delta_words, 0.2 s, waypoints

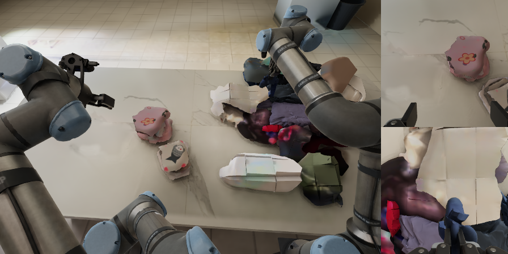R 403 631 820, 0 100 3, 11 -3 99, 11. L -318 478 468, 1 87 49, 100 2 -7, 88. Camera 905, -1 79 62, 100 1 0

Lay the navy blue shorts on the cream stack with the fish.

R left 88 near 71 tipnear 2 cw 10 close 11
